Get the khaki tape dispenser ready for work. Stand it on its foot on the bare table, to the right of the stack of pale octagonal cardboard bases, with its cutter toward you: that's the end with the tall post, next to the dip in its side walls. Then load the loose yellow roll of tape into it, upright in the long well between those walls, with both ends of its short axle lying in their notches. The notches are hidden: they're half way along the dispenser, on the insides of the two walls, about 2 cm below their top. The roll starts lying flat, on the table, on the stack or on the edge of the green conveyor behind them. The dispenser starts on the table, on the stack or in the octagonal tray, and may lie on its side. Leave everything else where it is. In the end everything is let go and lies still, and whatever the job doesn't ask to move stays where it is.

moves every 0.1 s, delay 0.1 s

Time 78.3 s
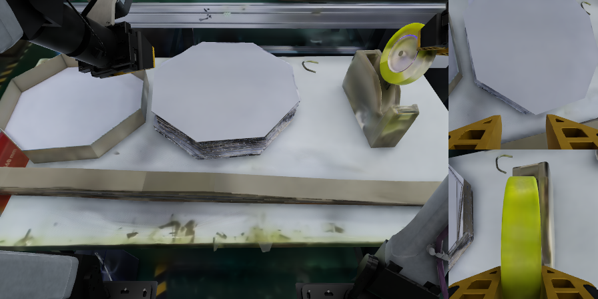C553 R600582379475583550596527503021 L465577357536575556593467485029

hold
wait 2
R501501502
R502503505
R503504507
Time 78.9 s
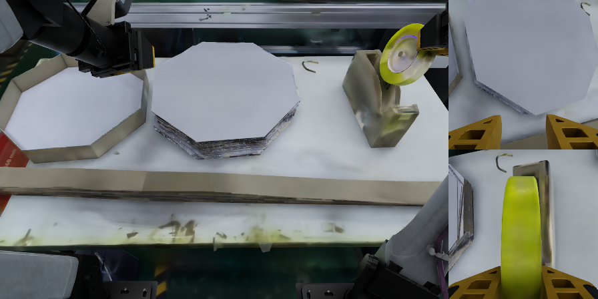C553 R600582379475583550596527503021 L465577357536575556593467485029

R503506508
R503509509
R503509510
R504508510
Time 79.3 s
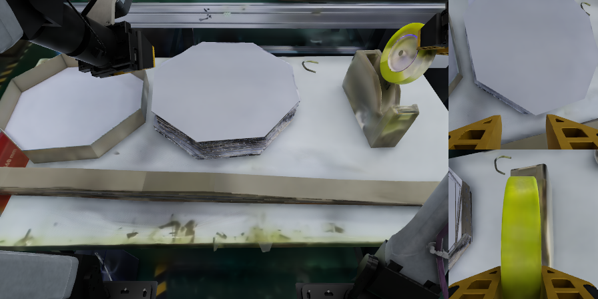C553 R601583381475583550596527503021 L465577357536575556593467485029

R504507510500500500490
R503508507
R502510505
R502512504
